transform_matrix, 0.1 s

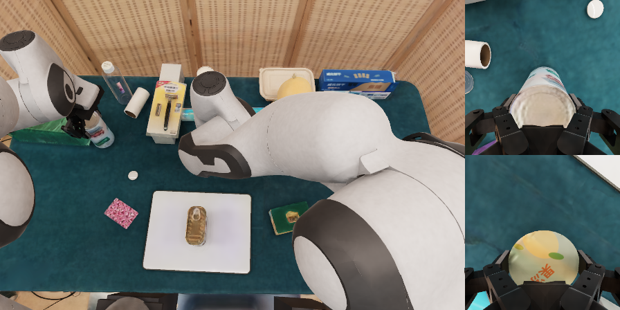R 501 62 54, 0 1 -100, -57 82 0, 79. L 528 430 100, -3 0 -100, -98 18 3, 63. Camera 157 -3 856, 37 1 -93, 6 -100 1
right matrix: -0.825 -0.566 0.005 0.501 -0.566 0.825 0.008 0.062 -0.009 0.004 -1.000 0.054; gripper: 0.079
left matrix: -0.184 -0.982 -0.032 0.528 -0.983 0.184 -0.003 0.430 0.009 0.031 -0.999 0.100; gripper: 0.063

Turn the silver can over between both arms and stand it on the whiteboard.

right matrix: -0.772 -0.635 -0.002 0.459 -0.635 0.772 0.002 0.037 0.001 0.003 -1.000 0.097; gripper: 0.039
left matrix: -0.184 -0.983 -0.007 0.536 -0.983 0.184 0.000 0.433 0.002 0.007 -1.000 0.138; gripper: 0.023
